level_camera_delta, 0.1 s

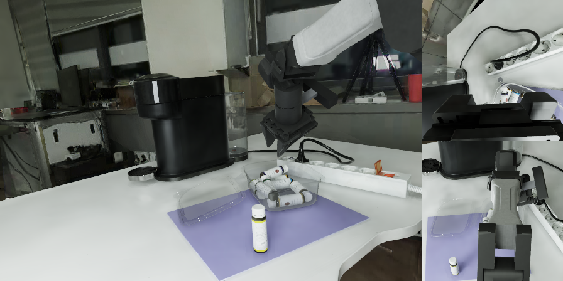R 141 190 684, 14 77 62, 45 51 -74, 38. Camera 294, -2 22 97, 100 9 0

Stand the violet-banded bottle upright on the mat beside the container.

R493501507502500499499
